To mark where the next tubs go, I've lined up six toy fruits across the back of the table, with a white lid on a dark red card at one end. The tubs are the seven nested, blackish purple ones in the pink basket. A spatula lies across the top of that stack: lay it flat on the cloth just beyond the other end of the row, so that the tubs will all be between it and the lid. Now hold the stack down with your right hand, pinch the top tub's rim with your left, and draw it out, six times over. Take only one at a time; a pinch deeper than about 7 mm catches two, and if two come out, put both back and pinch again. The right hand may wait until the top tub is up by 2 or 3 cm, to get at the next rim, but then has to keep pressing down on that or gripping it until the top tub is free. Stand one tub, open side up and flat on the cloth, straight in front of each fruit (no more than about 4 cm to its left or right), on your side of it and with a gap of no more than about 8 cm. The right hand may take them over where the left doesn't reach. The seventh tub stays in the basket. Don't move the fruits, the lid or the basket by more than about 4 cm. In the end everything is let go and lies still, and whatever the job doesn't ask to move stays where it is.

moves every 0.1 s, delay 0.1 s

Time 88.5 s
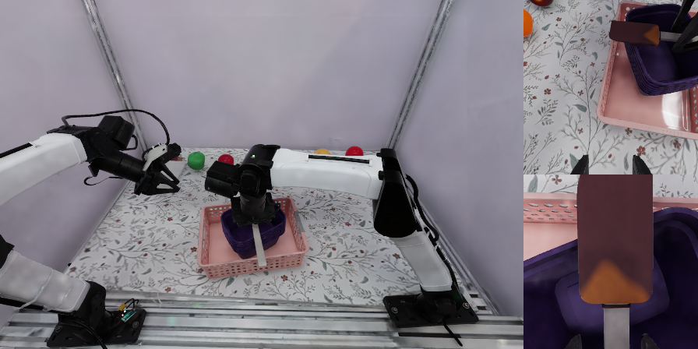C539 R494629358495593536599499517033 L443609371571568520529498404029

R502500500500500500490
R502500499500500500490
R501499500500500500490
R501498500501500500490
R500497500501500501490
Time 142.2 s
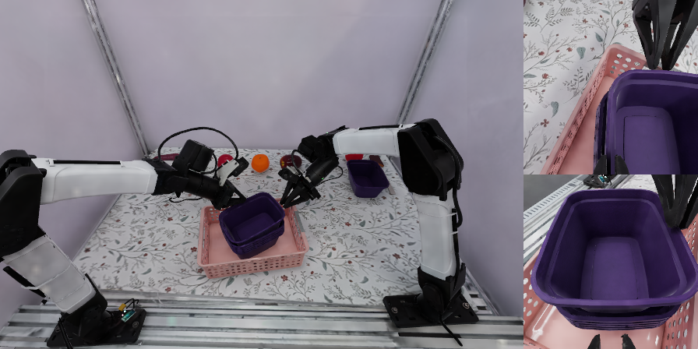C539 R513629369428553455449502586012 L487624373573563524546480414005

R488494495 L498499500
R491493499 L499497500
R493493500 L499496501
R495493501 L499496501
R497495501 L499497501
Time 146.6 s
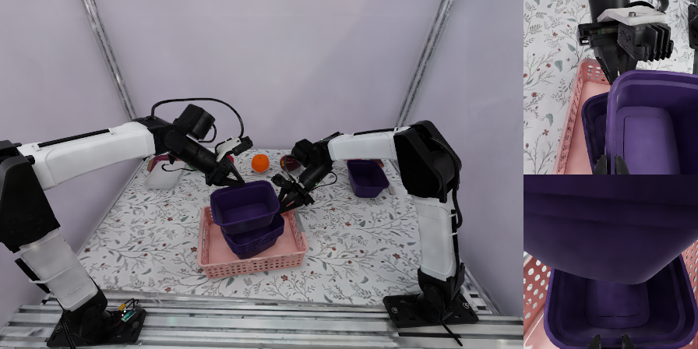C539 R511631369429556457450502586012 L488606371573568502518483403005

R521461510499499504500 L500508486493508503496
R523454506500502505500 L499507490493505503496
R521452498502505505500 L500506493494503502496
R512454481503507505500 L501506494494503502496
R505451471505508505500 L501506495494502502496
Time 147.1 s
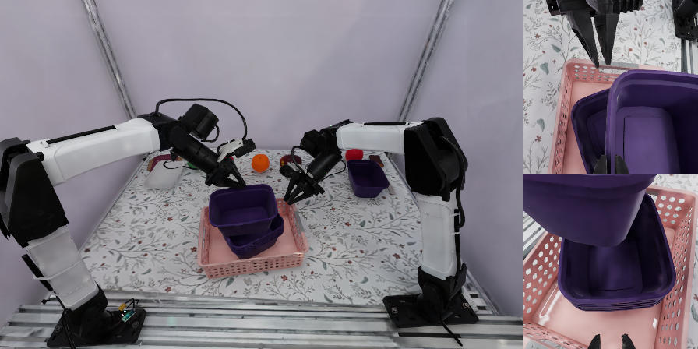C539 R520626371431561461453504588012 L488607368572569496512481402005

R498449469507510506506 L500505496495501502496
R492453471508511506506 L499503496497500501496
R491457472508513505509 L499500497
R491459472508514504506
R492458471508515504510
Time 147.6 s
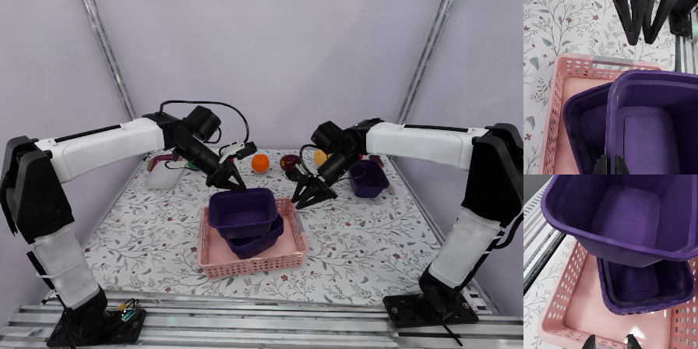C539 R522616358430568477464495593022 L488608367571570492511477403005

R492458472508515504507
R493462477506513504500
R493466482505512504507
R494472486503511504507
R494475487502509505505
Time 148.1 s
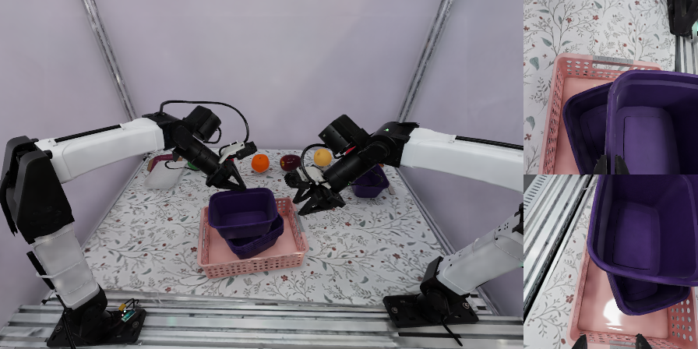C539 R522608348432573494477485596035 L488608367571570492511477403005

R494475488502507506500
R494474489502505507500
R494475490501504508500
R494475489501503508500
R494475488501502508500
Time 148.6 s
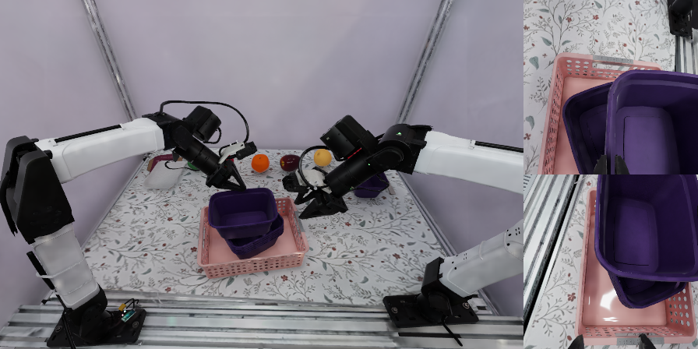C539 R522606345434575503484482597035 L488609367571570492512477403005

R493475487501502508500
R493476489500500508500 L500498501
R494478492499500508500
R494479494499499508500
R494479494498498509500
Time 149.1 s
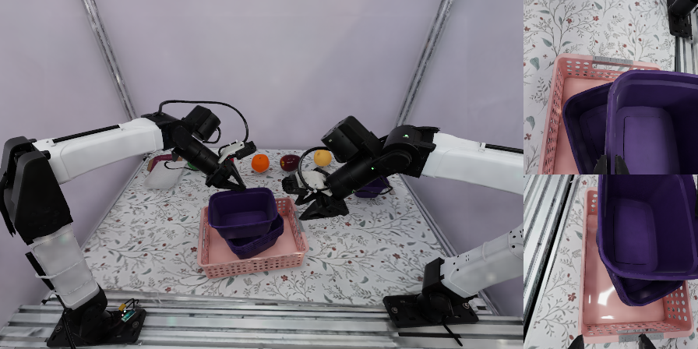C539 R522605344435576507487480597035 L488608367571570492512478403005

R494479493498498509500
R493478492498497509500
R493479492498497509500
R493482493499497508500
R493486496499497506500
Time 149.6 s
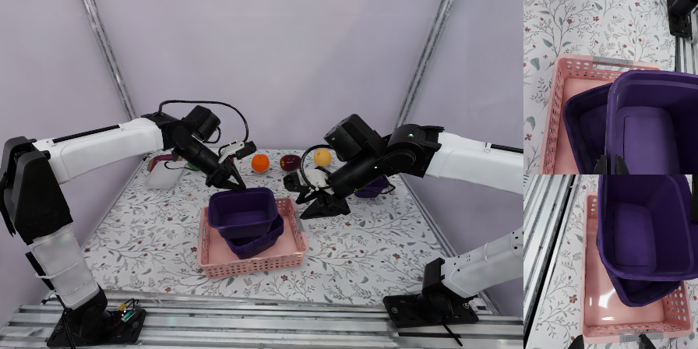C539 R522602342432573506487481597035 L488608367571570493512478403005

R494490498500498504500
R496495500
R498499501
R499503501
R500503501
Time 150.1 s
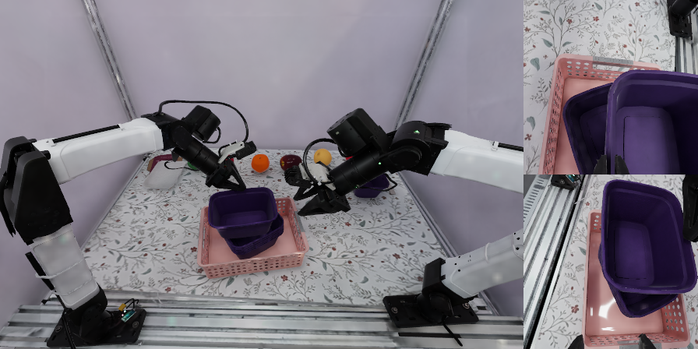C539 R520599342429570504486480597035 L488608367571570493512478403005

R500503501
R500503501
R500503501
R500503501
R500503501
R501502501
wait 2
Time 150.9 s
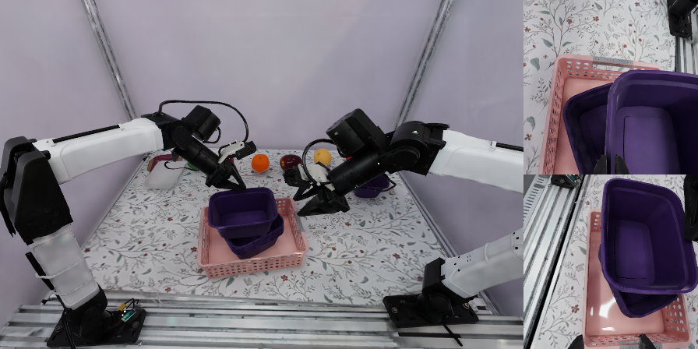C539 R520599342429570504486481597035 L488608367571570493512478403005

hold
R486501498
R471501496499500500500
R461501495
R456499497
R457497499499502501500
R460494499500503502500
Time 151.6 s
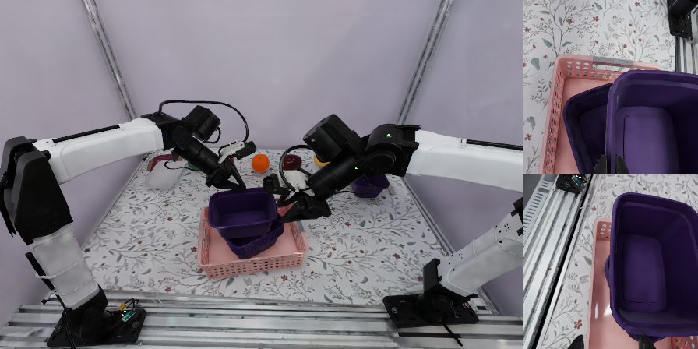C539 R509601339431572501483482597035 L488608367571570493512478403005

R466500500500503502500
R475507501500503502500
R481509501499503502500
R485506503500503502500
R488507502
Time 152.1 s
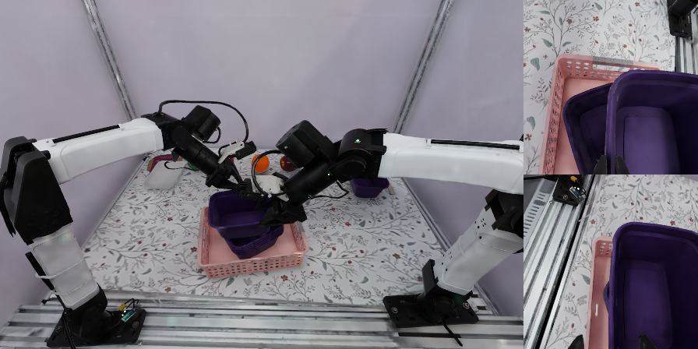C539 R497604338430572501483482597035 L488608367571570493512478403005

R492508502
R494510502
R496513502
R497516501
R497517501
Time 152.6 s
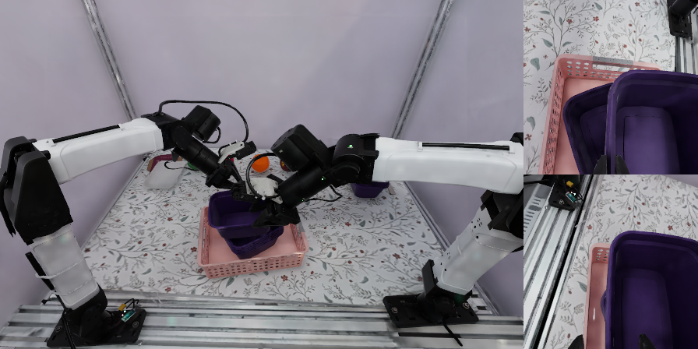C539 R495605338429570502484481597035 L488608367571570493512478403005

R497515501
R498512501
R499509501
R500508501
R501508500
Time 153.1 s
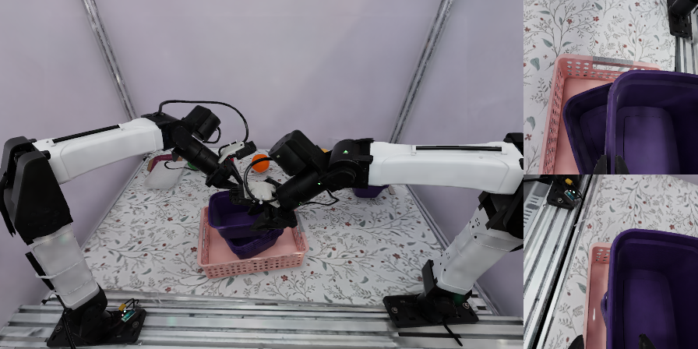C539 R494607338429570502484481597035 L488608367571570493512478403005

R501507500
R501505500
hold
hold
hold
